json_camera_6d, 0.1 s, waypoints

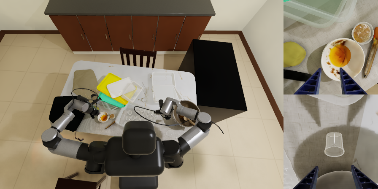R 247 197 1218, 12 42 90, 6 -91 41, 54. L -398 166 1188, 24 28 93, 79 50 -36, 32. Camera 1271, 2 -41 -91
{"right": {"position": [0.247, 0.197, 1.218], "rotation": [-0.991, -0.004, 0.133, 0.059, -0.909, 0.413], "gripper": 0.054}, "left": {"position": [-0.398, 0.166, 1.188], "rotation": [0.568, -0.817, 0.102, 0.787, 0.503, -0.357], "gripper": 0.032}}

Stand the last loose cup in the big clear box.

{"right": {"position": [0.248, 0.215, 1.258], "rotation": [-0.991, -0.006, 0.133, 0.060, -0.909, 0.412], "gripper": 0.055}, "left": {"position": [-0.398, 0.166, 1.188], "rotation": [0.568, -0.817, 0.103, 0.788, 0.503, -0.356], "gripper": 0.031}}
